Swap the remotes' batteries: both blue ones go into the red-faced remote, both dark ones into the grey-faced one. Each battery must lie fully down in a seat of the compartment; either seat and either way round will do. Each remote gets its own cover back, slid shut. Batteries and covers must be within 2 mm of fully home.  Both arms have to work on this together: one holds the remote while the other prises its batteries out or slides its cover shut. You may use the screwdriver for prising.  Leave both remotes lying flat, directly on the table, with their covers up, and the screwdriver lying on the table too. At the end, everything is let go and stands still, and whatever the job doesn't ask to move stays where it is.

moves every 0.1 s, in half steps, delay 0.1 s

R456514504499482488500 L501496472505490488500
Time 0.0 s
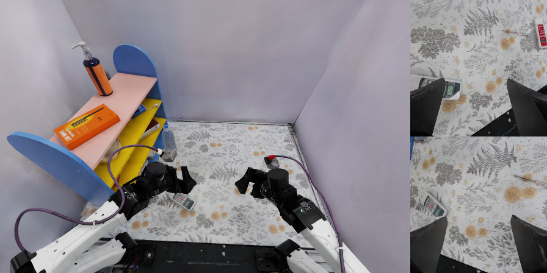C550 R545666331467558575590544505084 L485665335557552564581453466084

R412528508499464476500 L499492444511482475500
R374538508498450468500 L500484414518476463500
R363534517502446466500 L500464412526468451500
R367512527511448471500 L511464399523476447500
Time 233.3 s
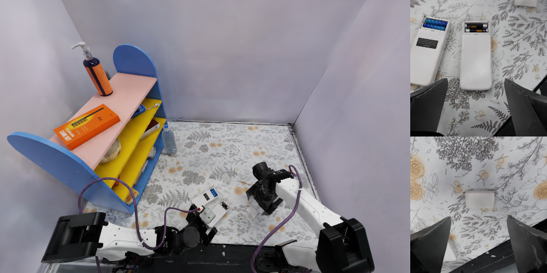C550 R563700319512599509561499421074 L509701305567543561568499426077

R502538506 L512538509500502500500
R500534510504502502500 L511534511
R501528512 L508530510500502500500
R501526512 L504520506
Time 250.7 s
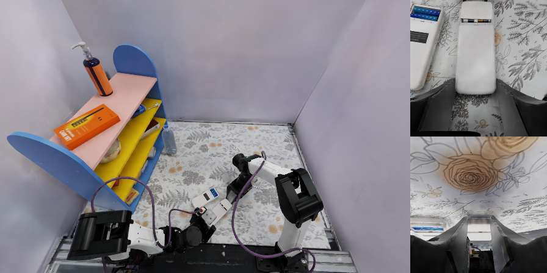C550 R535711329480596482566499425029 L510708306567544560567500426053

R483500479
R483500477
R483500477
R485500479
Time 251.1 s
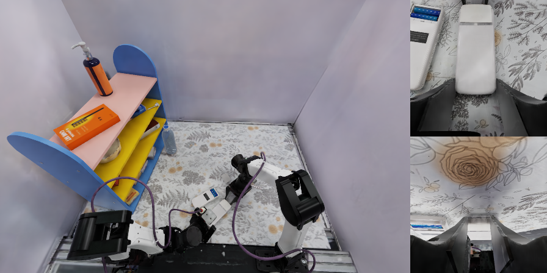C550 R534711328481597483565500424029 L510708306567544560567500426053

R487500483
R489500485
R491500482
R491500484
R491500484
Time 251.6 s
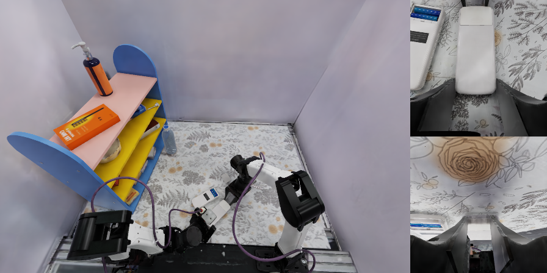C550 R533711328481597483565500424029 L510708306567544560567500426053

R489500487
R491500488
R491500488
R491500488
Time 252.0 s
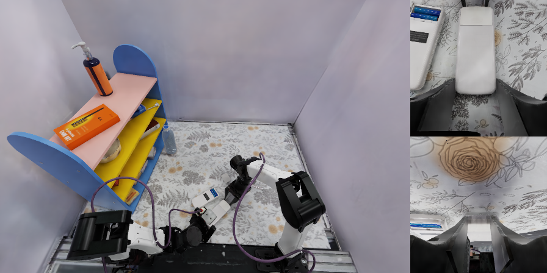C550 R533711328481597484566500425029 L510708306567544560567500426053

R491500488
R500500494
R508502502496496502500
R517502511
R523504519496498502500
R521504517
R519504515
R515492519502498500500
R515480523508498502500
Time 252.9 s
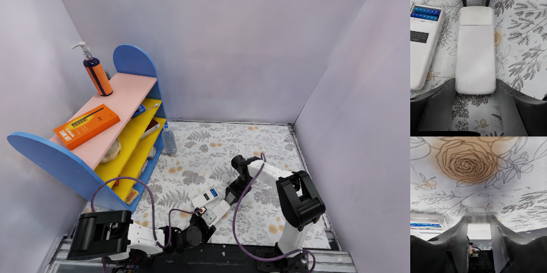C550 R534711328479596483566501425029 L510708306567544560567500426053

R513468527512498503500 L500500500500500500526
R511456529518498503500 L500500500500500500526
R512448531522498505500 L500500500500500500522
R512448533522498505500
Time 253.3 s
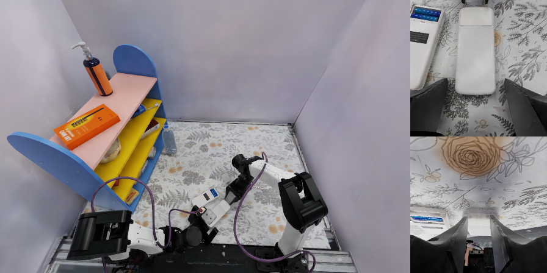C550 R533707329477596487566506425029 L511708306567544560567500426078

R512452531522498503500 L502490500500500498500
R514456531520498503500 L504478500502500492500
R523464553519508489509 L506466500501500488500
R532468575519516475509 L506460500501500486500
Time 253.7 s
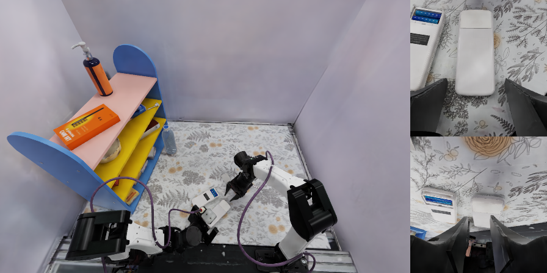C550 R532701330474596493565513425030 L511706306568542561567499426078

R535478600516524463520 L506462500501500488500
R538490614516528455514 L504468500502500490500
R539508592508526458510 L502480498500500494500
R542514586506526456513 L504482494500506496500
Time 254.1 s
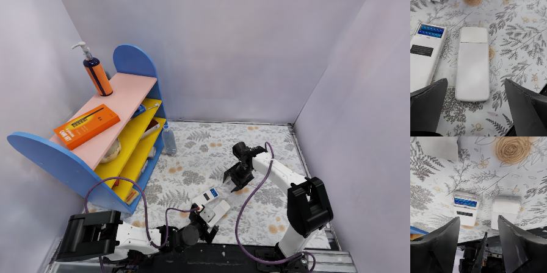C550 R533696344485599504559512420050 L512699307571535561567494426078

R540508588506528454513 L506482490500510496500
R535504594508526454519 L480490507500522504500
R534506590510524455512 L455502524501534514500
R539510562506518464508 L447514527499534518500
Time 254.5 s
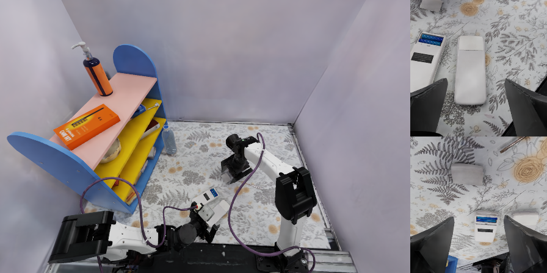C550 R533696356499600508552507415072 L511694310574532559565492424078

R540516540501514470500 L445528521499538524500
R538518530499510476500 L450540508497542528500
R534522530499506480500 L446548509495540530500
R531522529501504482500 L450544504495536526500
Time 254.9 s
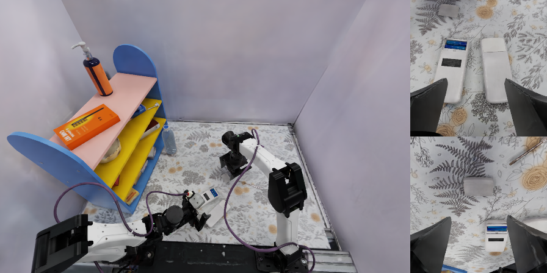C550 R533698359507600506548502412073 L501694319576535555559497420078

R531516525501502484500 L468538494495532520500
R529508525503502486500 L475538489493524516500
R529506525503502486500 L480536491493516514500
R529506525505502486500 L482530491492512510500
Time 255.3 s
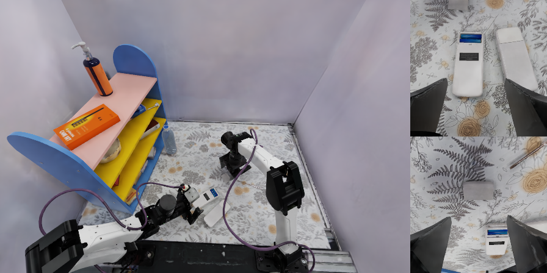C550 R534699359508600505548501412073 L497695322578538550554499416078

R529508523503502486500 L484528493492508510500
R527508519503502488500 L484526495492508508500
R521504515502502492500 L484524495492506508500
R516500507 L484522497492506506500
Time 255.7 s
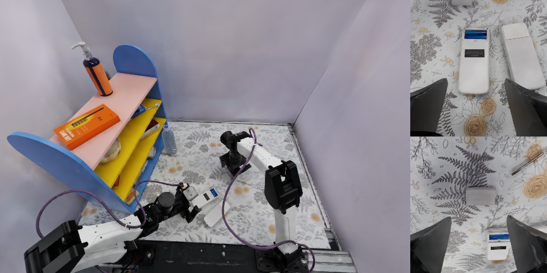C550 R535700361512599506548499412073 L495696325577540550555500416078

R510498506 L488522493492506506500
R506500502 L494520490494508506500
L497520484494508506500
L497520484494508506500
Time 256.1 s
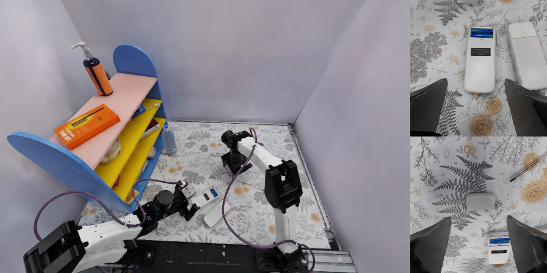C550 R537700362514599507547499412073 L494696326576540551555500417078

L497520484492508506500
L497520484492508506500
L497518486494508504500
L498514490496506504500
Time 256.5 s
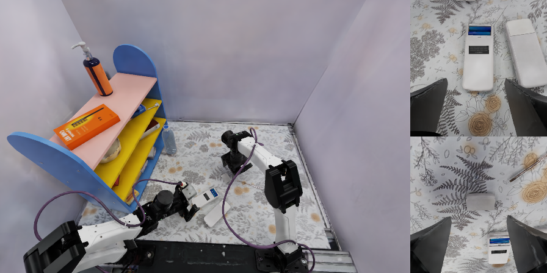C550 R537700362514599507547499412073 L494697325577542548553500415078

L498510494
L498508496
L498506498
L498504500
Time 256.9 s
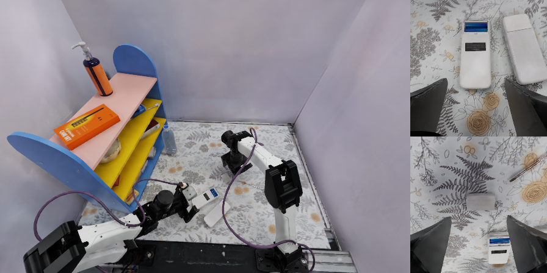C550 R537700362514599507547499412073 L494698324577544546552499414078

hold
hold
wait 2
R500510502502500500500 L506506506502498498500
R500522504 L513512511506500496500
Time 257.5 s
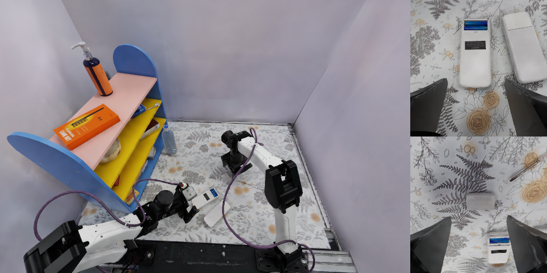C550 R537700362513599506547499412073 L493699324577544546552499414078

R500534502 L517520515506500494500
R504542500502502500500 L521516519510500492500
R504544500 L523506519511500489500
R502538502 L521498519511500489500
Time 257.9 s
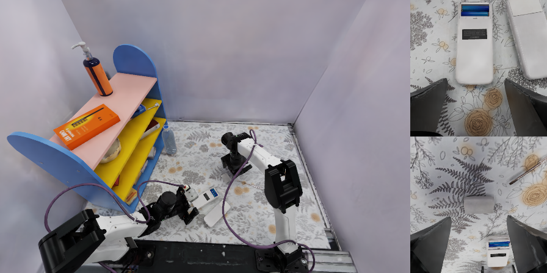C550 R537704361514599505547498412073 L493708324575549545552498414078

R500530506 L519494515511500489500
R500526508 L517490515510500492500
R502522506 L515490511508500492500
R502524502500504500500 L510490508506500494500
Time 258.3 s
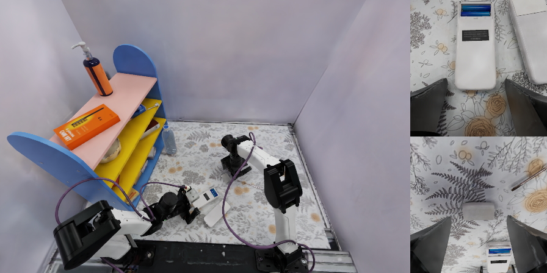C550 R537706361513599507547500412073 L495709325576546545551500414078

R504528498 L508490506506500496500
R506532496 L506490504
R508534494498504498500 L506490504
R506528498 L506490504
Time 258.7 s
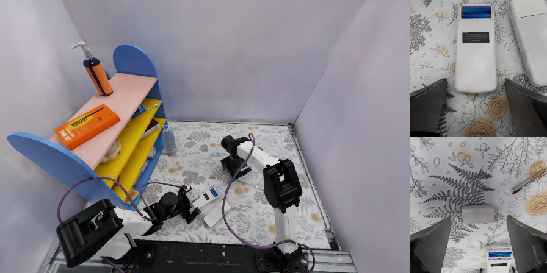C550 R537708361514599506547499412073 L495709325576546546551500414078

R504520502 L506490504
R504516502 L504490504
R504516502 L504494502
R504514500 L502496502
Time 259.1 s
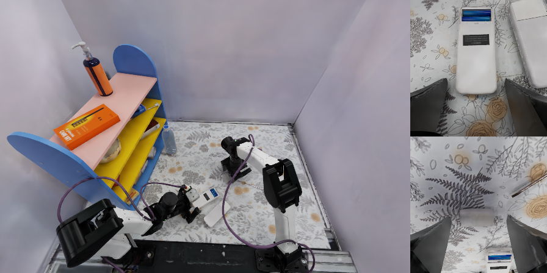C550 R537709361514599506547499412073 L495708326577544546551500414078

R504514500
R504514500
R502510500
R502504502
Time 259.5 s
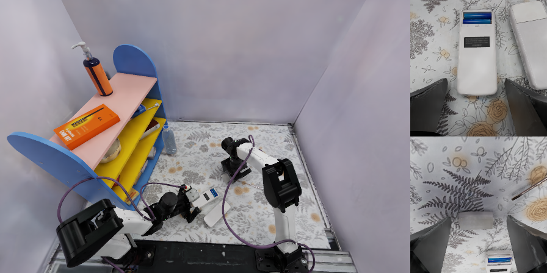C550 R538711361514599506546498411073 L496708326577544547552501414078

hold
hold
hold
hold
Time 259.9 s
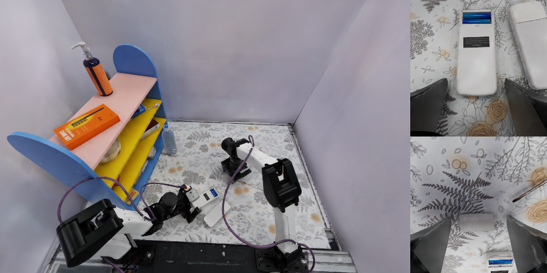C550 R538711361514599506546499411073 L496708326577544547552501414078

R500498500500500498493 L500500500498500500462
R500498500500500498493 L500500500498500500462
R500498500500500498486 L500500500500500500473
R500498500500500498486 L498500500500500500488
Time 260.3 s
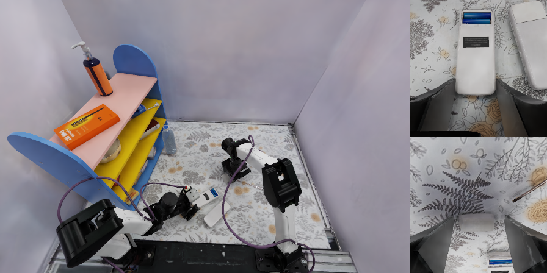C550 R538711361514599506545499411066 L496708326577544547552501414053

R502498500500500498486 L498500500500498500488
R500498500500500500486 L498500500500500500488
R500498500500500500486
R498498502500500500486
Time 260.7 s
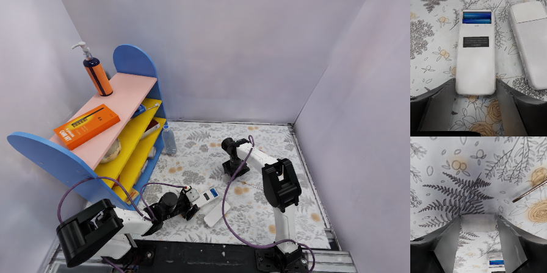C550 R538711361514599506545499411046 L496708326577544547552501414053

R498498502500500500486
R498498502502500500493
R498498502502500500493
R498486504504500502493
